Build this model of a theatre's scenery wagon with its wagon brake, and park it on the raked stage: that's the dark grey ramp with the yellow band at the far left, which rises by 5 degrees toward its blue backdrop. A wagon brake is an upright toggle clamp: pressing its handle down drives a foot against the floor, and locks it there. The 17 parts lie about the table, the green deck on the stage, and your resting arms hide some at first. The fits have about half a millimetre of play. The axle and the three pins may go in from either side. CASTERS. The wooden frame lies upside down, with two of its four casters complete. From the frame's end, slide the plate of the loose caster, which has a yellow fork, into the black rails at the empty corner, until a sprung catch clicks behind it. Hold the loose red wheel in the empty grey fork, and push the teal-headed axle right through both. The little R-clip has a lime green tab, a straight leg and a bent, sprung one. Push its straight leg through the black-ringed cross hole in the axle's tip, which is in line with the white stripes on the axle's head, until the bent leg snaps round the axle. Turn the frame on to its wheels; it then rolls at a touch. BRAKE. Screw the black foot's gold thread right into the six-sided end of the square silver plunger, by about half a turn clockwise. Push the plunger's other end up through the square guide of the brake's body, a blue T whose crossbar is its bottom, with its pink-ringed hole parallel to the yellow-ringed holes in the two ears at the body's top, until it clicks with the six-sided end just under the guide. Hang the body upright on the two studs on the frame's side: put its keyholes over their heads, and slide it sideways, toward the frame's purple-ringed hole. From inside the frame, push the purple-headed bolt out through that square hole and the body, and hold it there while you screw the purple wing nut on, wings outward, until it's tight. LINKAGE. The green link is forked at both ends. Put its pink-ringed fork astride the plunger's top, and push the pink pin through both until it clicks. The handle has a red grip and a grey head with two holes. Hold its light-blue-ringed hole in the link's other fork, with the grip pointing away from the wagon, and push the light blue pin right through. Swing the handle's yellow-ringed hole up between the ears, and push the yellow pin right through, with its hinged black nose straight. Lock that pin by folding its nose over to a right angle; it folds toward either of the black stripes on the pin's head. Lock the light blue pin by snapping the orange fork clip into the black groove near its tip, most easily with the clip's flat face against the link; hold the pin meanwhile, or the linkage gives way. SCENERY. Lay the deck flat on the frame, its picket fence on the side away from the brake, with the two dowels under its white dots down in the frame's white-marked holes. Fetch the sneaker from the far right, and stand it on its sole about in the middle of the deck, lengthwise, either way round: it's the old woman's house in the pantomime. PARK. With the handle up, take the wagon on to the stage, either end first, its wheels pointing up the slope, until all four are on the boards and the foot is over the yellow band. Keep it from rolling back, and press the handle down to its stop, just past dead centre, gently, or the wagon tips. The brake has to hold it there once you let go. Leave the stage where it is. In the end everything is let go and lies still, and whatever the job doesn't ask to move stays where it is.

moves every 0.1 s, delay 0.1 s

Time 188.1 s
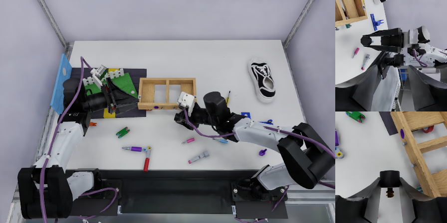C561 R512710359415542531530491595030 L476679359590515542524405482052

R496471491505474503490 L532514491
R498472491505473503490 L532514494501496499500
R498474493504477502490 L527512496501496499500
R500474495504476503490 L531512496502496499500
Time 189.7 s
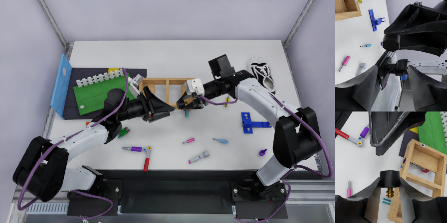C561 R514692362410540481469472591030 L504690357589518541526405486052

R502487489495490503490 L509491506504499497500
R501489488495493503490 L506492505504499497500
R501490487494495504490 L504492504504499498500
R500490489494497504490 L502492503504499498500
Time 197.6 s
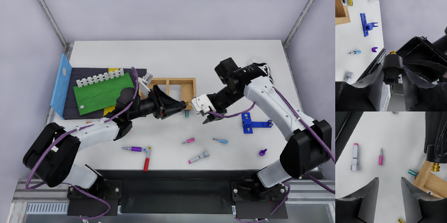C561 R532696346437574477451485586038 L513690360589516543518402501030

R505539481503507479500 L500497501480497490490
R504540481504507480500 L499496501480496490490
R502540480503507480500 L499497501481496490490
R501540478504506480500 L499498502480496490490
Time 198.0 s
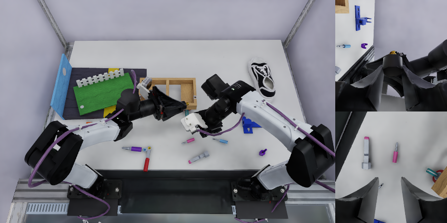C561 R531707338452585479449492586038 L514690360589516543509402518029

R501539481505507481500 L500498502480496490490
R503538481504507482500 L500498503481496491490
R504529488504507486500 L500498502485497493490
R504525492503507488500 L499497503490498495490
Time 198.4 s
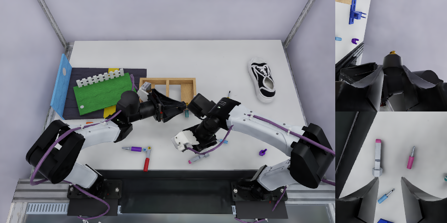C561 R530715331464592483449496586038 L513690360589516543502405532029

R504524493503506488500 L500498502494498497490
R505526489502505488500 L500498502496499498490
R506525489501504488500 L500499501497499498490
R507522491501504490500 L499499502
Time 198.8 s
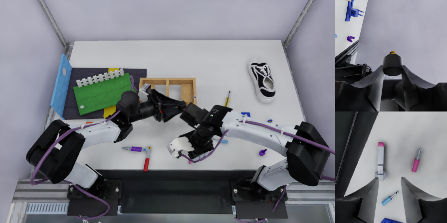C561 R529720328472595487451498587038 L514689360589516543499407537029

R506519493501504491500
R506518492501503492500
R506517492501503492500
R507518492500503492500
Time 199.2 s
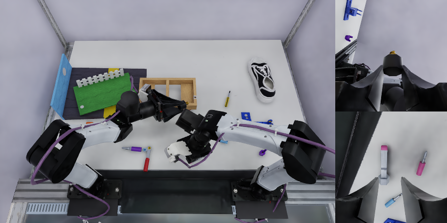C561 R529722327476596489453498588038 L514689360589515543497408539029

R508517493500503492500
R508514494500502494500
R508512495500502495500
R508510496500501495500
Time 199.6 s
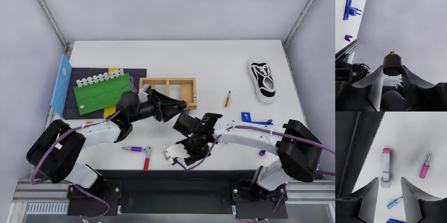C561 R529724326479597489454499589038 L514689360589515543497408539029

R508509497500501496500
R508509496500501496500
R508509496500501496500
R507508497500501496500
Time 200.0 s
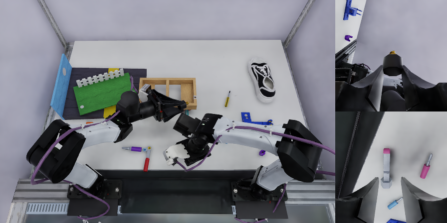C561 R529725326479597490454500589038 L514689360589515543497408539029

R504505498
R502502500
hold
hold
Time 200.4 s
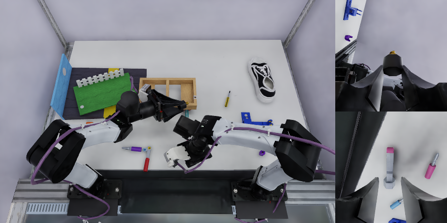C561 R531726325482598490455501589038 L514689360589515543497408539029

hold
R500507500
R500513499499502500500
R500517500
R499516500
R497509502
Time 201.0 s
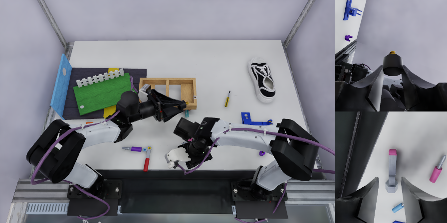C561 R532730325484598489456502590038 L513689360589515543497408539030

R496507503
R496506503
R497508502
R498510501500501501500
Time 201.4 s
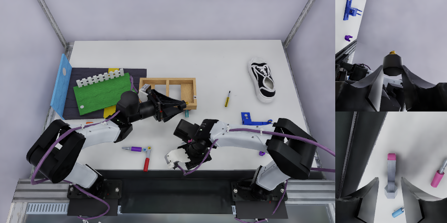C561 R531733325483598490456502590038 L513689360589515543497408539030

R498508501
R497505502
R497502502
R497500502
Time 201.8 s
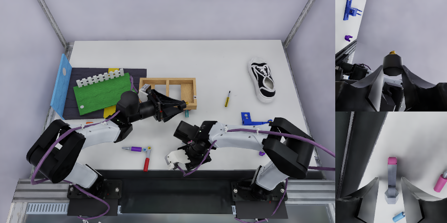C561 R531735325483598490457502590038 L513689360589515543497408539030

hold
hold
hold
R500500501500501500462
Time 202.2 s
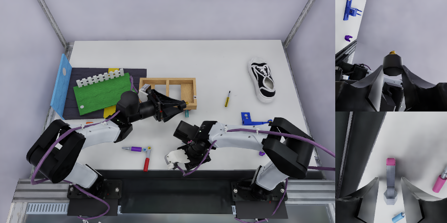C561 R531736325482598490457501590038 L513689360589515543497408539030

R500500500500501500462
R500500500500501500475
R500500500500500500489
R500500500500500500489
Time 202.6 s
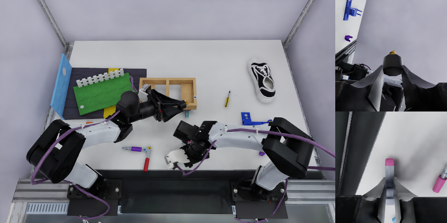C561 R531736325482598490457501590012 L513689360589515543497408539030

R500500500500500500489
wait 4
R502484501500502500490
R504469501500503500490
R512459503499511500490
R516452506500519501490
R523454508500526501490
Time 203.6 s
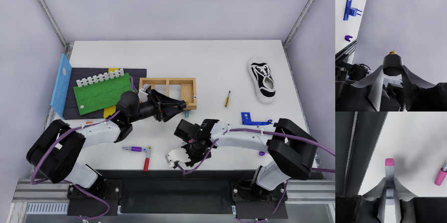C561 R533731325483598490461502592012 L513689360589515543497408539030

R529459507499529499490
R531463505498530497490
R531463505498530497490
R528463506499530498490
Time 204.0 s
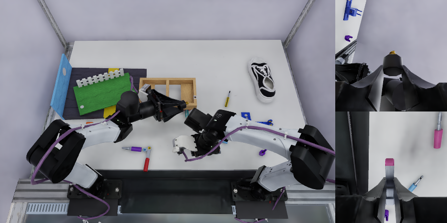C561 R542720327482598494490504599012 L513689360589515543497408539030

R527464507499530499490
R524466507499530499490
R522467508499530499490
R519470509499530499490
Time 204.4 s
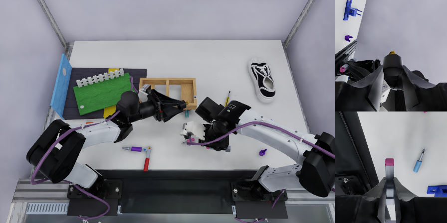C561 R548713329482598497516506599012 L513689360589515543497408539030

R517471510500530500490
R515472510500530500490
R514472511501530500490
R513472512501530500490
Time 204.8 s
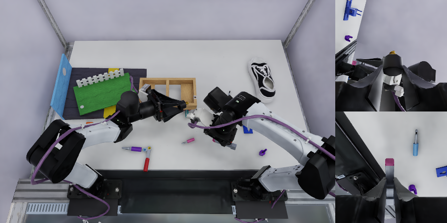C561 R553707332483598501546507588012 L513689360589515543497408539030

R512474512501531500490
R511476513501531501490
R509478513500531501490
R506480514500531501490
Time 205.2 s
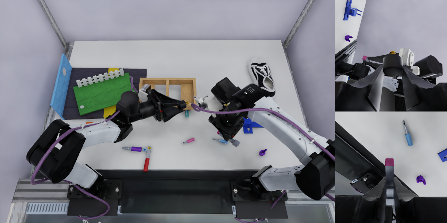C561 R555702335482598505567508574012 L513689360589515543497408539030

R503482516500531501490
R501483517500531501490
R501484518501531501490
R500484519501531501490
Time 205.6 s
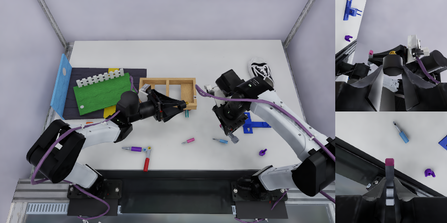C561 R555698339484598509587510548012 L513689360589515543497408539030

R500484519502531501490
R499485519502532501490
R498486520502532502490
R497487521502532502490
